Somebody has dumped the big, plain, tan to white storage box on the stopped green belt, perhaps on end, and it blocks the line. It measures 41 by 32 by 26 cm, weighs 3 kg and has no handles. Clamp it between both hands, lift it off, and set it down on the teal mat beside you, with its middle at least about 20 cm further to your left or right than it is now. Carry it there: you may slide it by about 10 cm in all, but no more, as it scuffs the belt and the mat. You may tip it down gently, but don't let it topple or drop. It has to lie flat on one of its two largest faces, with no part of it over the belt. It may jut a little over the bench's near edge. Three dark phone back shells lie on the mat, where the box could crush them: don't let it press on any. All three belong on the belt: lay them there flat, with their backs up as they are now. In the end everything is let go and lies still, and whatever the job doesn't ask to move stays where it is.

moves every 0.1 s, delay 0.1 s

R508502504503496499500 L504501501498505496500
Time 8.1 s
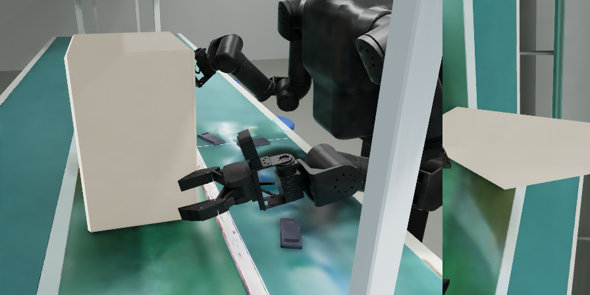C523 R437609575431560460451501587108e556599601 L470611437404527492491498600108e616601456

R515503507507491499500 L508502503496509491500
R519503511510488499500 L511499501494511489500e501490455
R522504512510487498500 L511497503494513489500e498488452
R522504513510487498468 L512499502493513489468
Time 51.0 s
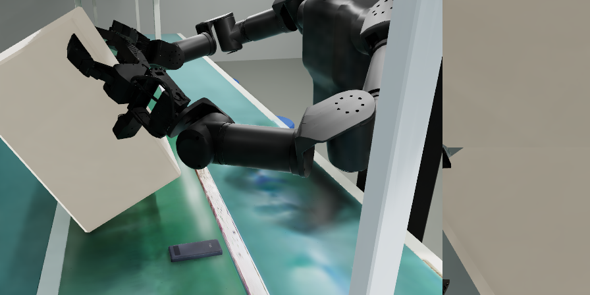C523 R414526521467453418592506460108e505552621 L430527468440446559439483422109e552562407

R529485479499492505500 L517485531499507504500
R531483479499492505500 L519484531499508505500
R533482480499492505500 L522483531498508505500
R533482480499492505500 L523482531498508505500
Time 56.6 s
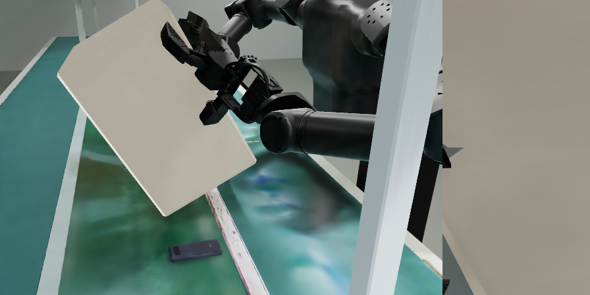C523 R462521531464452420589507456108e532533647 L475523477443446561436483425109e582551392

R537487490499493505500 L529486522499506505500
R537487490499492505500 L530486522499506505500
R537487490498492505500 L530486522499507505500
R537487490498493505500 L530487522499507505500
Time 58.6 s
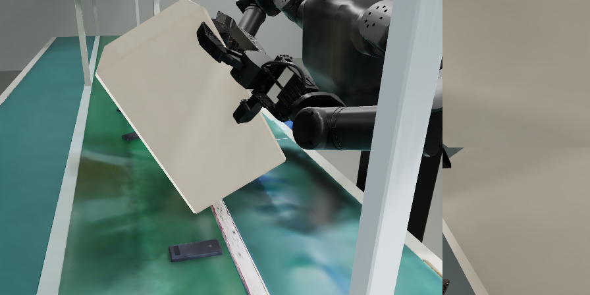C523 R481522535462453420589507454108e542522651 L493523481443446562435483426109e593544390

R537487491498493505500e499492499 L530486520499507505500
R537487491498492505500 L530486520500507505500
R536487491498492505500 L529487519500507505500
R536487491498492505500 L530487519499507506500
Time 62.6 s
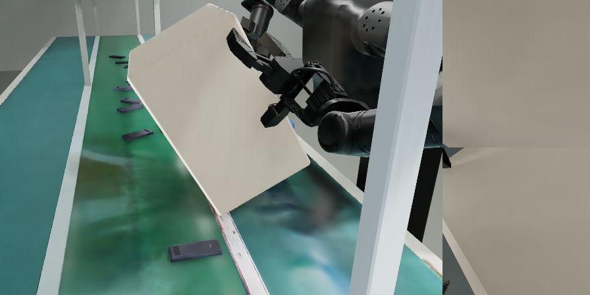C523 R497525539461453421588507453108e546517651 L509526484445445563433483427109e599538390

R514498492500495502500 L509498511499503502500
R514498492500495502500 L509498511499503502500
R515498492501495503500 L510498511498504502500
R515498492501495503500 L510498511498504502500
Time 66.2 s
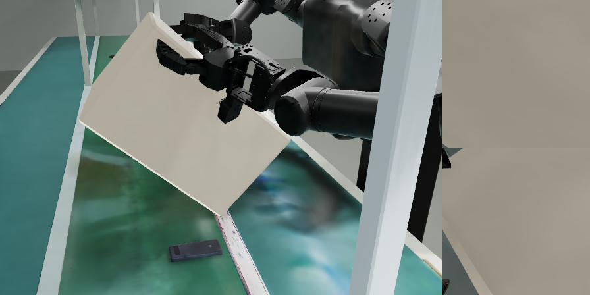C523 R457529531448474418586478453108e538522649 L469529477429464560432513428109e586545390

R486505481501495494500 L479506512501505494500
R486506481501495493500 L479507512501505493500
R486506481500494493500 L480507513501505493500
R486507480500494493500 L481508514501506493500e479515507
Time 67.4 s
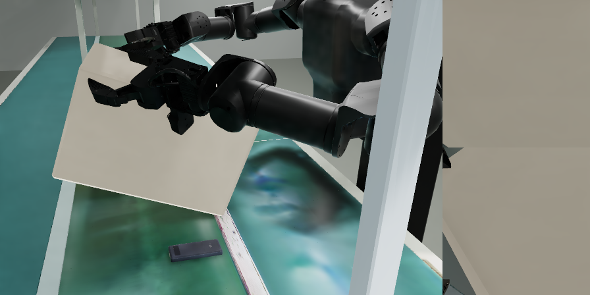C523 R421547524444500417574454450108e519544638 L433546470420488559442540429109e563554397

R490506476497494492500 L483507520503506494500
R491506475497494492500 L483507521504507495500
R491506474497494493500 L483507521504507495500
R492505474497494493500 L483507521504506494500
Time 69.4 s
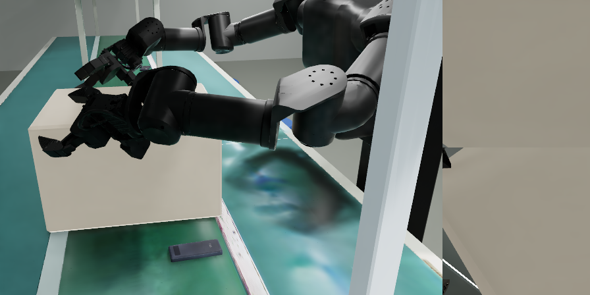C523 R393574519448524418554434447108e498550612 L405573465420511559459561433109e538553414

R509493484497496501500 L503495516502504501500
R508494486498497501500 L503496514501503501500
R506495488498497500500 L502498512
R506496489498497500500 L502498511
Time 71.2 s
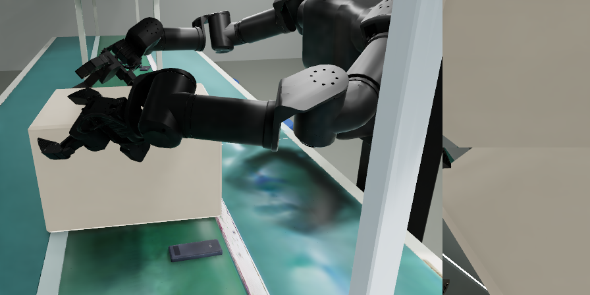C523 R393573522448522417555434448108e499549613 L405573462421511560458561433108e538552413

R515496507502498496500 L494484488488506500500
R516497507504497493500 L497491493485509500500
R515492508505497494500 L498494494483510500500
R515493507505497494500 L498494494483510500500
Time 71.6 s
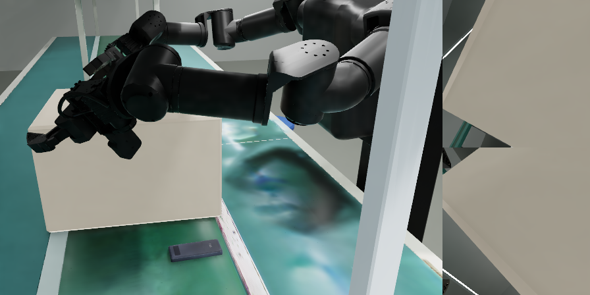C523 R399573525452529417551433447108e500547617 L404570458428523565451549428108e533542416

R516493506505497493500 L498494494483510500500
R516494506504497493500 L499495493483510501500
R515494508504497493500 L500495492484510501500
R515496508505497493500 L500496492484510501500
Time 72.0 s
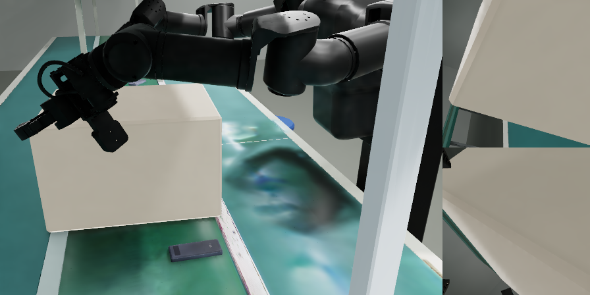C523 R406571527460539417547431445108e500542618 L404569457439539569439531428108e526532423

R515495507504498494500 L500496493484510502500
R515495507504498493500 L501496493484511503500
R516498506504498492500 L502497493484512504500
R515496505504498493500 L503498493485512504500
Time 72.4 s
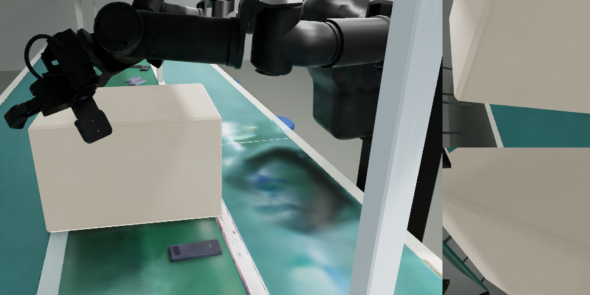C523 R413570530468548419542430442108e499538618 L405569455449552568426513434108e521526432

R517499504504498492500 L505499493486512504500
R517499503504499492500 L506500494486512505500
R517501501504500491500 L507500496487513506500
R517503501503500491500 L510500497488514506500
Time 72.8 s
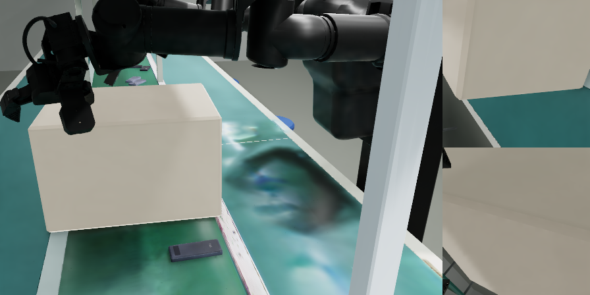C523 R420570532475557421534429438108e498536618 L408569454457563565415496448108e520525435

R514506499502503492500 L511502498489514506500
R513509498501505493500 L513502498489515507500
R512512498499506495500 L515503500490516507500
R510513498498508497500 L516504501491516507500
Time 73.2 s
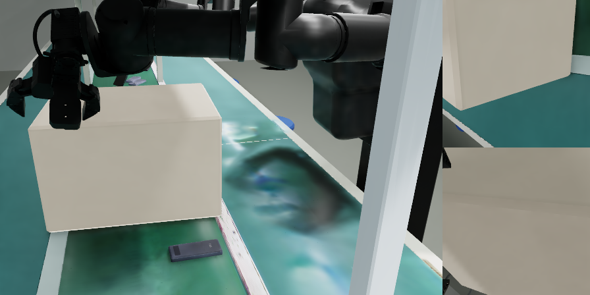C523 R425571531478560423524427436108e500537621 L412570453464569563407480469108e523524429

R509511498497508499500 L517505503492516508500
R509508497497508500500 L519506503493517508500
R509506498497507501500 L520507504495517509500
R511506498498505501500 L521509506496517508500
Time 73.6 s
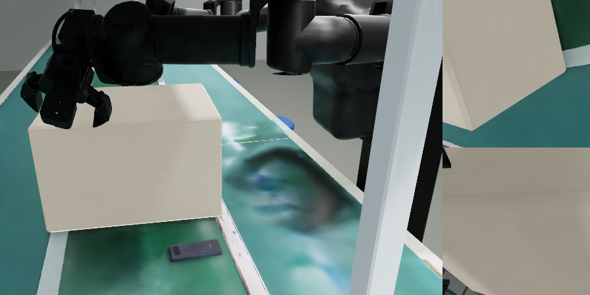C523 R427574530469557424515424437108e508540629 L419571455471572563406467495108e527525422

R507505499 L522512507496517508500
R504503499 L523511509497517509500
L523512509499517509500
L521511509499516507500
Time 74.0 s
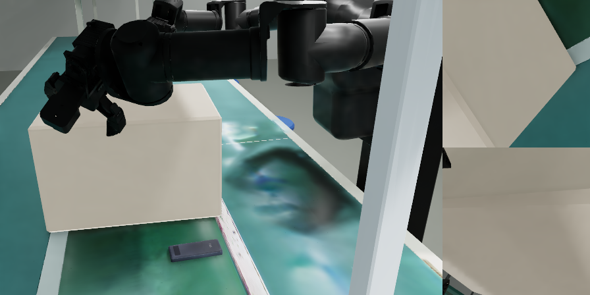C523 R429576530466556424514423437108e511540632 L428575458478572566413455520108e531528417

L512508505499509504500
L508506504500508504500
L509505506501510505500
L509507506501509504500
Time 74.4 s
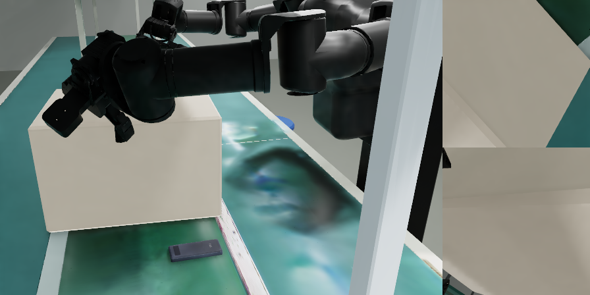C523 R429575530466556424514423437108e511540632 L434578462484570569421448534108e531532417

L506506504500506503500
L503505504500505503500
L502503505501505503500
L501504505501505502500
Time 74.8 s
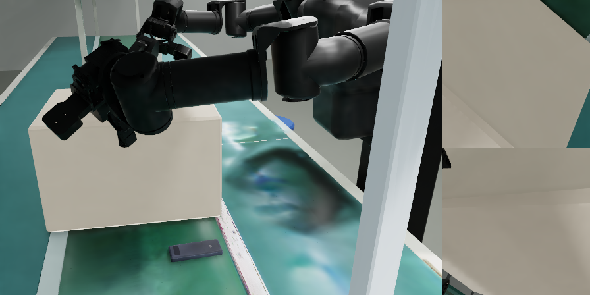C523 R429575530466556424514423437108e511540632 L436580464487569571428444541108e529535420

L500504505501505502500
L500503506500504502500
L499502502e495502508
hold
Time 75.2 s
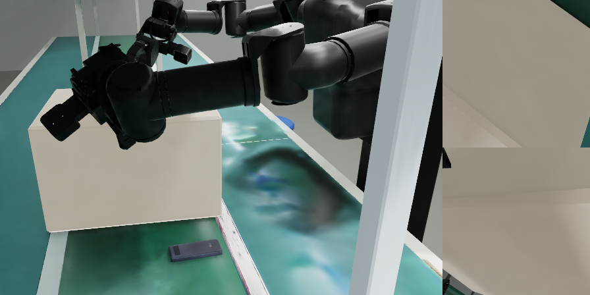C523 R429575530466556424514423438108e511540632 L437581466490568572432442545108e525538425

hold
hold
hold
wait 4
R501499496 L499500504501501501500
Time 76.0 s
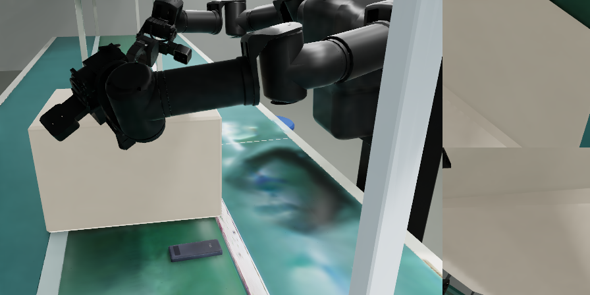C523 R429575530466556424514423438108e511540632 L436581466490568572432442546108e525538426

R502499491499500501500 L499500508
R503500489 L499501510
R503501490 L500501508
R504500492 L499498507
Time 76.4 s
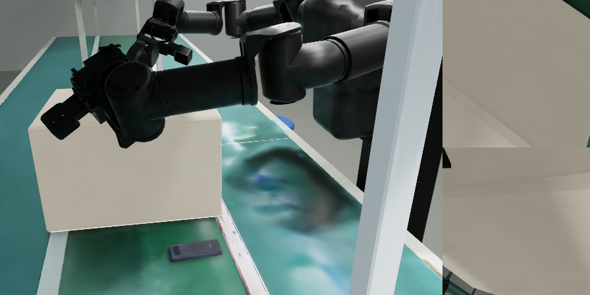C523 R430575527465554424514423438108e511541632 L436581469490568573433441546108e525538426

R505499492500499500500 L499498507501501500500
R504499494 L500499505
R506498492499498499500 L500499506e501497499
R508497490498497499500 L500498508
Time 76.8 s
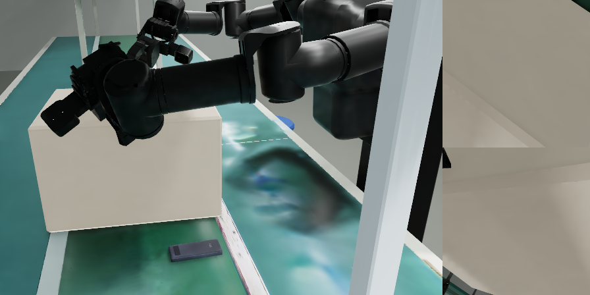C523 R430575526464555424514423438108e511541632 L436580471491568573434441546108e524537427

R508497489498497499500 L500498509501501501500
R510495487497497499500 L500496511502502501500
R511494485497496499500 L500494513503502501500
R511494485497496499500 L500494513503501501500
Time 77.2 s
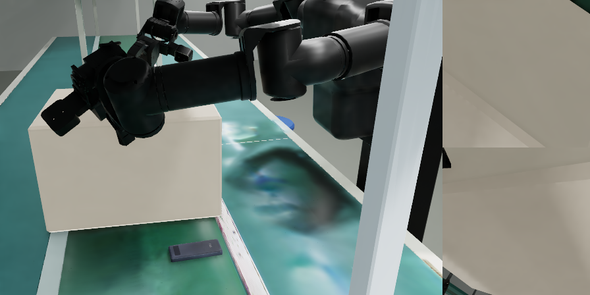C523 R430575526465555424514423438108e511541632 L436580471491568573433441546109e525536426

R511494485497496499500 L500494513503501501500
R511494486497496499500 L501494513503502501500
R511494486497496499500 L501494513503502501500
R511494486497496499500 L500494513503502501500
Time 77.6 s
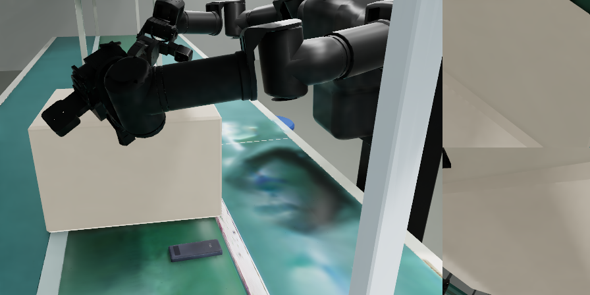C523 R430575526465555424514423437108e511541632 L436580470490568573433441546109e525536425

R511494486497497499500 L500494513503502501500
R511494486497497499500 L500494513503502501500
R511494485497496500500 L500494513503502501500
R511494485497496500500 L500494513503502501500
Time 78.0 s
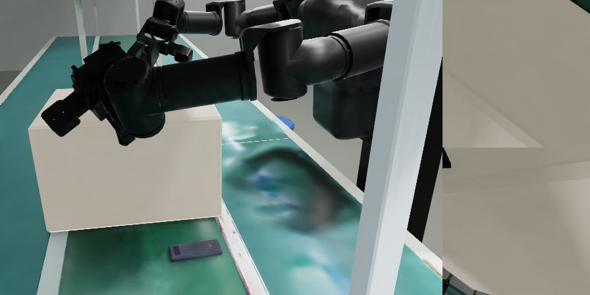C523 R430575526465555425513423437108e511541632 L436580470490568573433441546109e525536426

R511494486496496499500 L500494513503502501500
R511494486496496499500 L500494513503502501500
R511494486497496499500 L500494513503501501500
R511494485497496500500 L500494513503501501500e501499499
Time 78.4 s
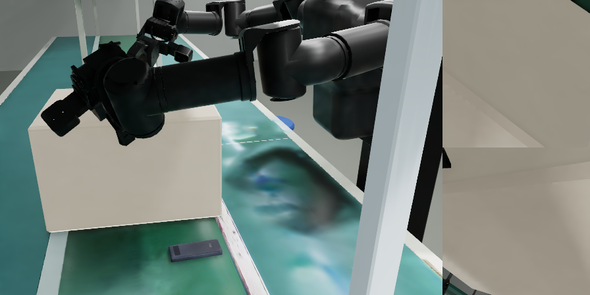C523 R430575526465555424514423437108e511541632 L436580470490568573433441546109e525537426

R511494485497496500500 L501494513503502501500
R511494486497496499500 L501494513502502501500
R511494486497496499500 L500494513502502501500
R511494486497496499500 L501494513503502502500
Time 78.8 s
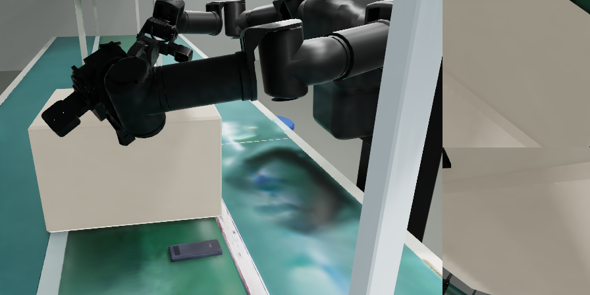C523 R430575526465555425514423437108e511541632 L436580470490568573433441545109e525536425

R511494486497496499500 L501494513503502502500
R511494486497497499500 L501495513503502501500
R511494486497497499500 L501495513502502501500
R511494485496496500500 L500495513502502501500
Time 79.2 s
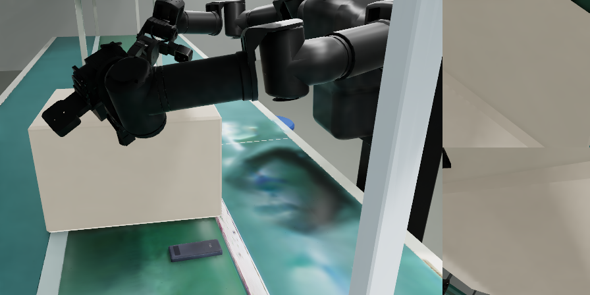C523 R430575526465555425513423437108e511541632 L436580470490568573433441545109e525536425

R511494485496496500500 L501495514503502501500e497501505
R511494486497496499500 L501495513503502501500
R511494486497496499500 L500495513503502501500
R511494485497496499500 L500495513503502501500
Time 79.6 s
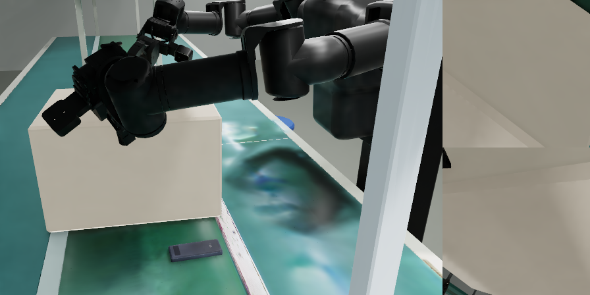C523 R430575526465555424514423437108e511541632 L436580470490568573433441545109e525536425

R511494486497496499500 L500495513502502500500
R511494486497496499500 L500495513502502500500
R511494486497496499500 L500494513503502501500
R511494486497497499500 L500494513503502501500
